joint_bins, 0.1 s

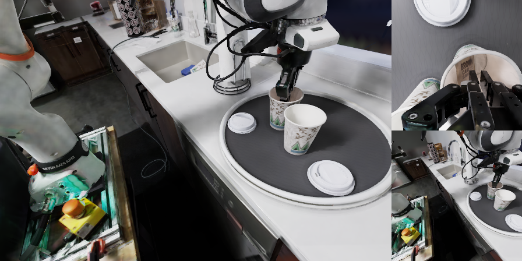R joints -20 25 4 -103 -2 129 45, 625 -184 109, 0 0 -100, 87 49 0, 11. Camera 253 -518 447, 21 72 -67, 90 -41 -15

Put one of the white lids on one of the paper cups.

128 127 128 128 128 127 128 35
